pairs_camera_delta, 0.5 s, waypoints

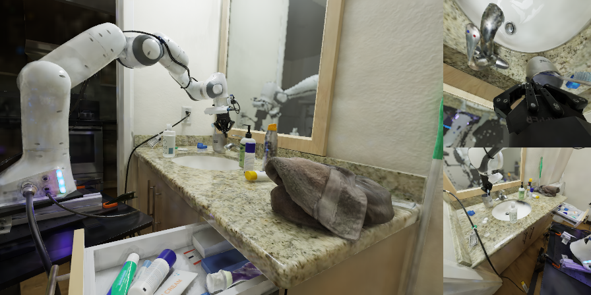R 24 -70 1268, 13 95 29, -88 -2 48, 5. Camera 208, 6 -99 -14

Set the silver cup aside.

position x=+1 y=+3 z=+3 rotation rx=+0.1 ry=+0.0 rz=+0.0 grip=-5
